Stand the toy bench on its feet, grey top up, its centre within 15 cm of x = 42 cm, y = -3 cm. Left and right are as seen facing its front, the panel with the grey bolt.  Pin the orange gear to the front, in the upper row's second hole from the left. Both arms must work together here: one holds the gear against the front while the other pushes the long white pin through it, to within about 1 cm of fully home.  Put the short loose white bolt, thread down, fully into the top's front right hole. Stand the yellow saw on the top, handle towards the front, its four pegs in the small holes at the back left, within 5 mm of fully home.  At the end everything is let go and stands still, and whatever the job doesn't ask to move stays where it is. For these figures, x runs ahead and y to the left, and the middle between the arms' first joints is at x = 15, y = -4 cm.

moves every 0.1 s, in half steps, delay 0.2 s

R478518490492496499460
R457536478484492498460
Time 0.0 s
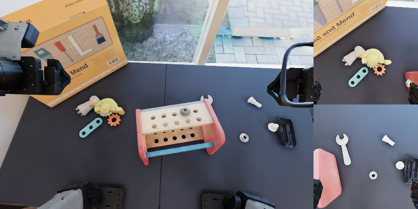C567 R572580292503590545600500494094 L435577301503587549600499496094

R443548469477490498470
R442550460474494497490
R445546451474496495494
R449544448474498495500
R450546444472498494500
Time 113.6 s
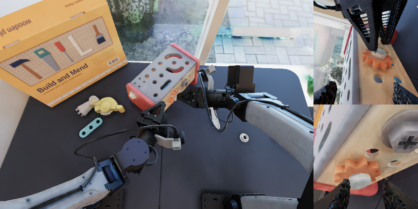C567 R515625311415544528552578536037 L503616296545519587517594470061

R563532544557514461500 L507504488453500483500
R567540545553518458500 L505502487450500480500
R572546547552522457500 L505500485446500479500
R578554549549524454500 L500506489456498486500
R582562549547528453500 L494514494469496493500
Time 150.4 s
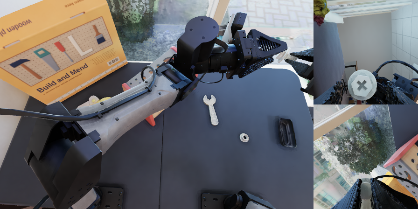C567 R569571308482560578461569439012 L564569310600492505493401488048

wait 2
L504500501
L510500501
L510500501
L510498501
L504498501500500500460
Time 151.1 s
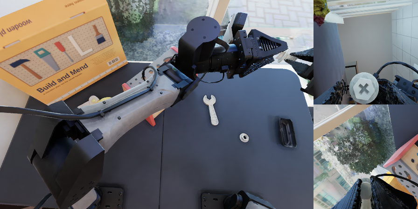C567 R569571308482560578461569439012 L565570311600492505493401487048

L501498503500498500460
L500500500500498500472
L500498500500500500481
L500498500500500500481
L500498500500500500481
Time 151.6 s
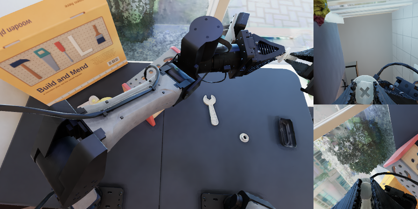C567 R569571308482560578461569439012 L566570311600493505493401488020

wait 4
R501502498500500500525
R501500498500500500525
R500500500500500500520
hold
hold
hold
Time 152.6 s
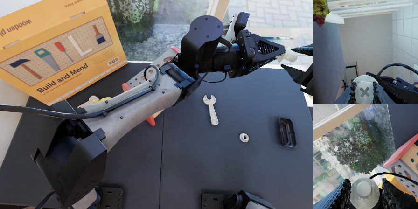C567 R569571307482560578461568438035 L566570311600493506494401488020

R506484477 L479502499502500501490
R510466455 L460504500
R497472431505492493500 L456514522509488510490
R474476418513480488500 L458514540517480519490
R447506423518466481500 L463506557527472527490
R435540438518460481500 L466502564530470530490
R433562463516458478500 L467498562533470533490
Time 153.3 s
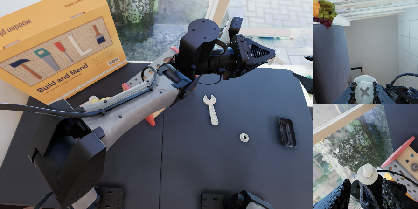C567 R571569299485560579463570439035 L564576314600500510501401485020

R436560483521456476500 L465504562532472535490
R453528500523466477500 L466510547521478529490
R454520511528466476500 L463518544519480530490
R451522518533464474500 L464522542519482535490
R457524519530468477500 L465516538517484529490
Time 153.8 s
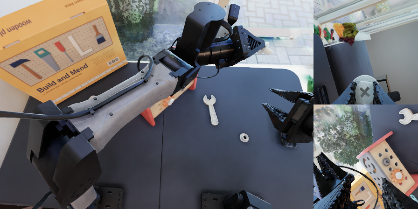C567 R560584290474560576481574436035 L562578323596515525522407471020

R457526525530468477500 L462516540519484530490
R457522538533468474500 L458530540517486536490
R462520535530472477500 L462530535514488533490
R465520543530474475500 L457530536515488535490
R468518552535476474500 L453542536516490540490
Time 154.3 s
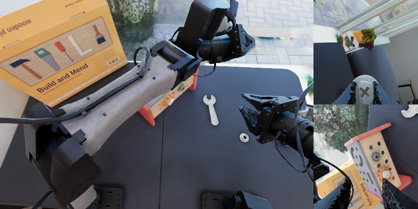C567 R550594292463556574501580440035 L558580328589529534541417463020

R472514547530480477500 L459542532511490534490
R474520554529480479500 L454544532512492538490
R473520563530480477500 L451546531512494543490
R477514553526482480500 L456540527511494536490
R475514559528482480500 L451540523510496538490
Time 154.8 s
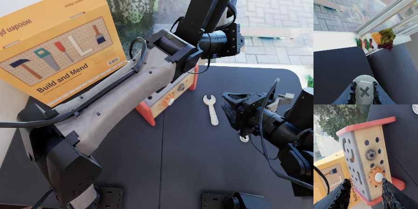C567 R542603298456554572518584448035 L553583331581542541558431457020

R473512569531480479500 L446544521509496541490
R474512561528482480500 L450534520506498536490
R472516566528482482500 L446534519508498537490
R471510570532482482500 L441538515507500541490
R473510569529482483500 L446540515505500538490
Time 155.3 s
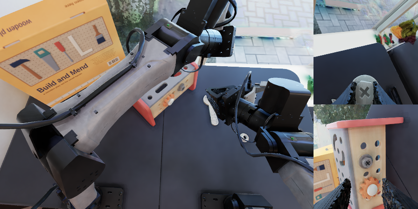C567 R536611307451554569531584456035 L548586333570554546571448452020

R482496549526488486500 L440538513506502543490
R495476532525494490500 L433538510507502547490
R498466523524496494500 L423540506504504553490
R500470519519498494500 L418540503506506555490
R498474516517498495500 L416544502504508554490
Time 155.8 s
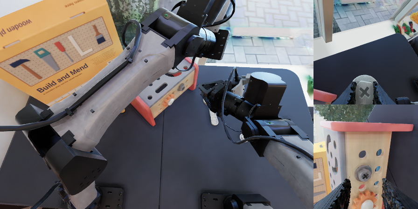C567 R532616314449553568538585463035 L540589334558566548579470447020

R499476515517498495500 L419548501501508551490
R500478513514498497500 L427546501499506544490
R499484508510498497500 L441546504497504531490
R499490504 L455544507497500520490
R499492502 L463544508495498513490
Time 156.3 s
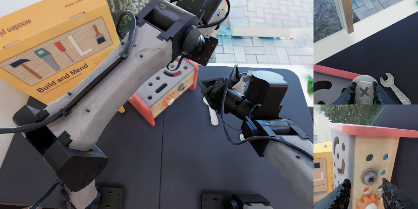C567 R532614316449549571540586469035 L530593333541577549580495441020

R499494502 L468544507495496509490
R499496502 L471536509496496505490
R499494502 L474530512
R499496502 L478520515
R501494503 L480510514
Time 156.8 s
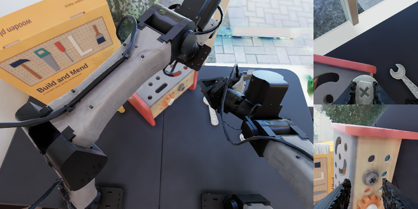C567 R532614316449549571541586470035 L527600333535581546579500439020

R500496500 L485502512503496497490
L486496510503496497490
L486492510504496495490
L486492510504496495490
L486492510504496495490
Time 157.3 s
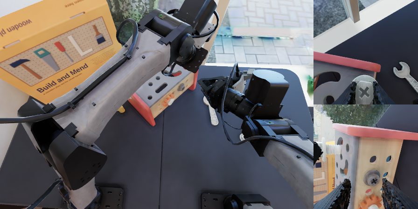C567 R532613316449548571541586471035 L526603334534582545579501439020

L487488506503496497490
L492482504504498495490
L498482499
L501490498
L500500500
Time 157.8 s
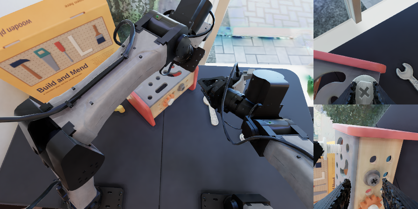C567 R532613316449548571541586471035 L524603335534581547580501440020

L500508500
L501508498
L501508498
L501508498
L501508498
L501508498
L500506500
L500506500
L500506500
L497510501
L497516503501500503490
L497520503
L498516506504500501490
L500506506
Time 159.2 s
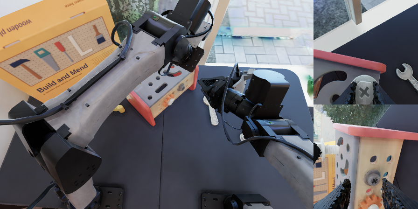C567 R532613316449548571541586471035 L523604335534581547580501441020

L501500509507500498490
L501494509507500498490
L498494506
L495494502
L495494502
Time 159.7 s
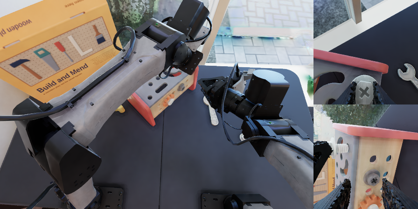C567 R532613316449548571541586471035 L524607335535581547580501440020

L496494501
L496494501
L496494501
L496494501
L496496501
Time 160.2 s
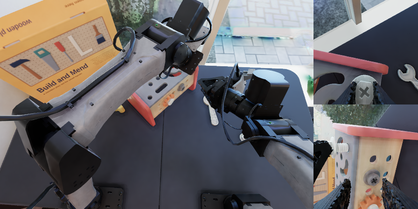C567 R532613316449548571541586471035 L524607335535581548580501440020

L497496501
L500492500
L500492500
L501492498
L503494499
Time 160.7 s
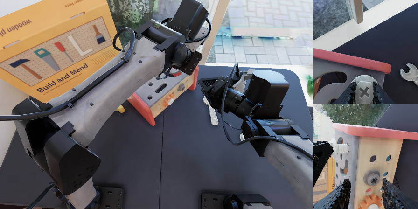C567 R532613316449548571541586471035 L523607335534581548580502441020

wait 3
L502504501
L504506501
L504508501
L504512501
L504514501
L504516501
L504514501
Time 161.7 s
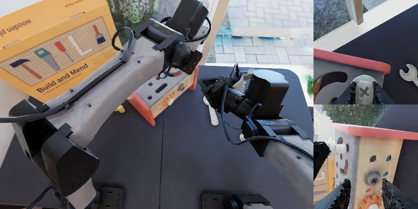C567 R532613316449548571541586471035 L523606335534580549580502441020

L504512501
L504510501
L504508501
L504508501
L504506501
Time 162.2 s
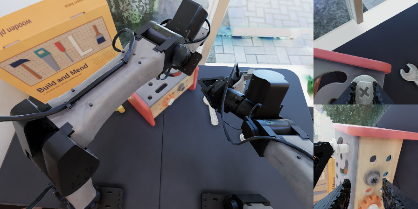C567 R532613316449548571541586471035 L523607335534580549580502441020

L502504501
hold
hold
hold
hold
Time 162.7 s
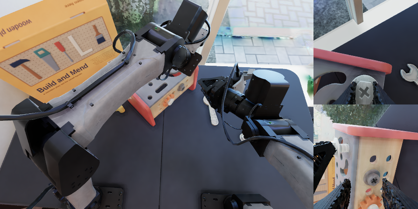C567 R532613316449548571541586471035 L523608335534580549580502441020

L502508501
L500514500
L500514500
L501514498
L502512501
L502510501
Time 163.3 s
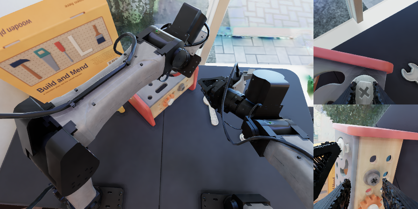C567 R532613316449548571541586471035 L523610335534581549580502441020

L502508501
L502508501
L502506501
hold
L499504497
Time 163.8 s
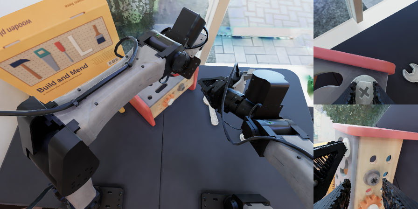C567 R532613316449548571541586471035 L523612336534580549580502441020

L499504497
L499504497
L499504497
L499504497
L499504497
L499504497
L499504497
L499504497
L499504497
L499504497
L499504497499500502521
L499504497499500502521
L499502497499500502518
hold
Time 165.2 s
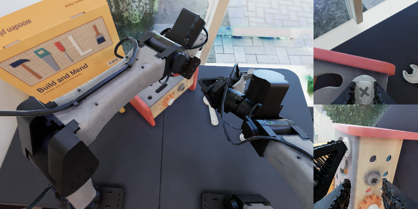C567 R532613316449548571541586471035 L523613336534580549580502441030

L500496500
L500496500
L494476492
L487458483
L452438485499498508500
L421418489500496513500
L403424503500496519518
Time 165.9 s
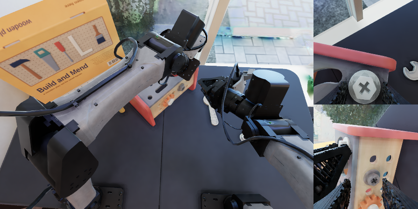C567 R532613316449548571541586471035 L522613334533582548580502441039

L391444514498496523519
L390470516494498528510
L424490505494502523500
L428496500492502523500
L423500500492504523500
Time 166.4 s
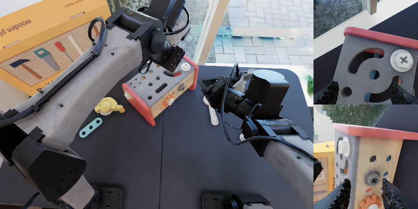C567 R532613316449548571541586471035 L506603336523585548582509444058

L407498505491502524500
L425494507493500519500
L427496501493502519500
L425500496491504520500
L408506495487504523500
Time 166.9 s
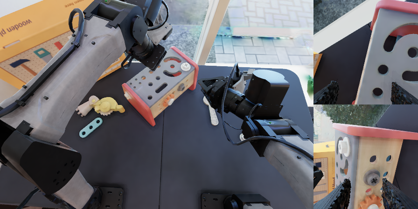C567 R532613316449548571541586471035 L492604337513589543581516444058

L425502496491502520500
L427506491489502519500
L427508484487504519500
L413512482484504520500
L425510484488502517500
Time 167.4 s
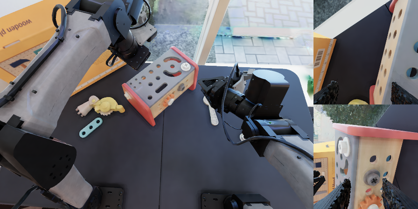C567 R532613316449548571541586471035 L479606337504592538579520442058

L426516476485504518500
L427524467481506519500
L414528461478506520500
L427518467482504515500
L428518464482504515500
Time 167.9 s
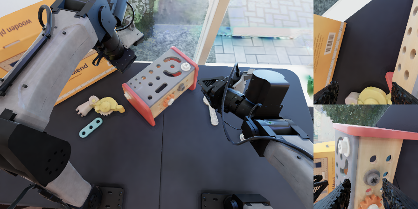C567 R532613316449548571541586471035 L466609336496595532577523441058

L430522458480506514500
L418530451477506517500
L434522459480504514500
L437524456481504512500
L438526452479506512500
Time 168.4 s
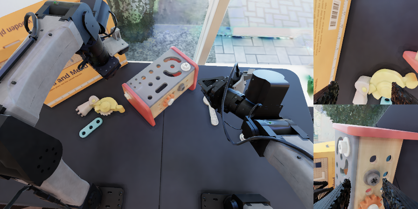C567 R532613316449548571541586471035 L452615332488597523575523439058

L425536443474506512500
L440524459481504510500
L443526456480506508500
L445530453480508508500
L438538448478506507500
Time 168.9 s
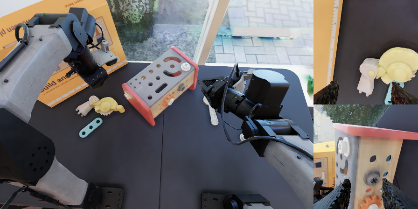C567 R532613316449548571541586471035 L440621326483598512574521436058

L448528460483506507500
L460522471487506506500
L468520476490506505500
L468524471490506505500
L469520474490504503500
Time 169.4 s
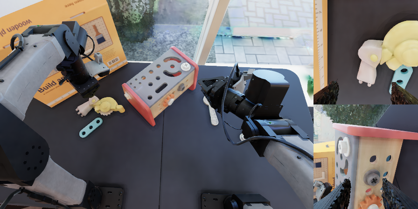C567 R532613316449548571541586471035 L432628319480598502572516432058

L473514480492504504500
L478508484495504502500
L481508482493504502500
L481510481493504502500
L480508480493502502500
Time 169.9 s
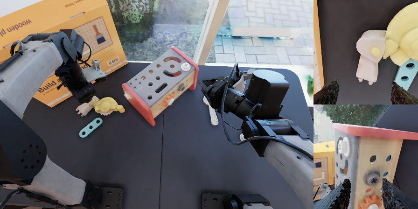C567 R532613316449548571541586471035 L427632316479598498571513431058

L481510481492502504500
L485506484493502502500
L490502488495502502500
L492502487
L492502487
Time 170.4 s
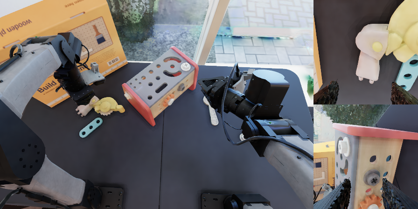C567 R532613316449548571541586471035 L425634314479598496571513430058

L492502487
L492500487
L493500489
L497498490
L498498493
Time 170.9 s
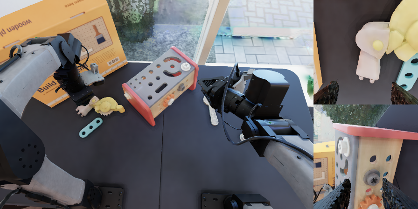C567 R532613316449548571541586471035 L425634314478597495570512430058

L500498494
L500498494
L500498494
L500498494
L500500494
L500500494
L502500494
L501500496
hold
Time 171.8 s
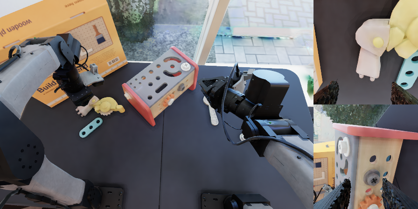C567 R532613316449548571541586471035 L424634313478597495570512430058

hold
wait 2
L497528497499502497500
L495550496495504496500
L494552500497504497500
L494552517503504497500
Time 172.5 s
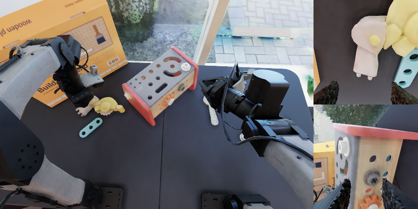C567 R532613316449548571541586471035 L424635311478597492570510429058

L496554524506504496500
L496558522505504498500
L498552523505502498500
L498548523
L498544523
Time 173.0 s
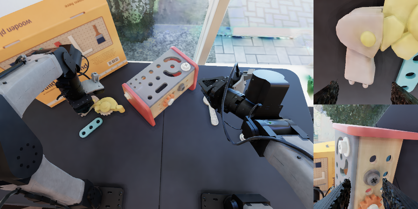C567 R532613316449548571541586471035 L423641309478597490569508428058

L497546520
L498546518
L498546518
L498546518
L498540518
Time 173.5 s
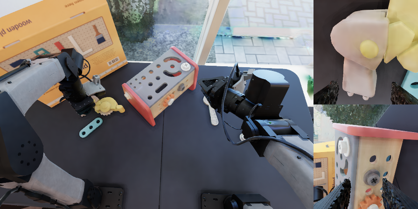C567 R532613316449548571541586471035 L422645309478597491569509428058

L500534517
L500528517
L501528515
L501526515
L501526515
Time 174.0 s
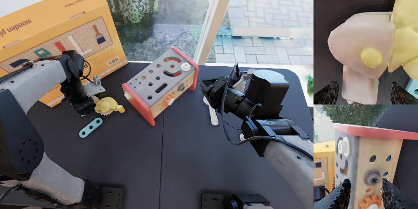C567 R532613316449548571541586471035 L422647309479597492569509428058

L502522513
L501514509
L502504507
L501502504
hold
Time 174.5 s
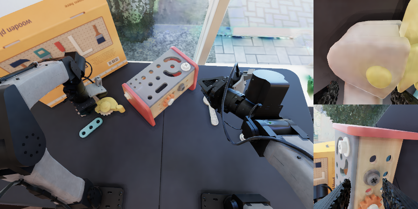C567 R532613316449548571541586471036 L422650311479597492568509428058

hold
L503500499499500497460
L503500499499500497460
L503500499499500497461
L502500501498500499464
